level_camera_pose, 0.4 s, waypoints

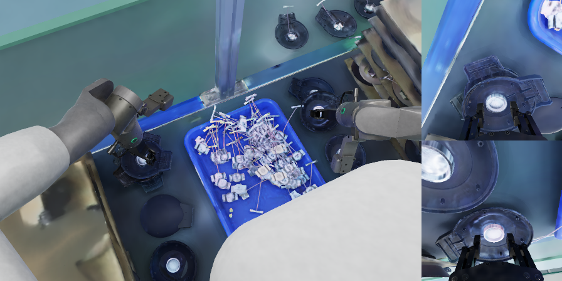R 303 853 411, -10 87 48, -99 -7 -8, 40. L -171 823 277, 0 100 0, 85 0 -52, 40. Camera 895, 0 93 36, 100 0 0
R576713353490587548401493492040 L457706319500600500585500448040

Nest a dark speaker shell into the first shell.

R575715354490587548401493491041 L457708319500600500586500448041
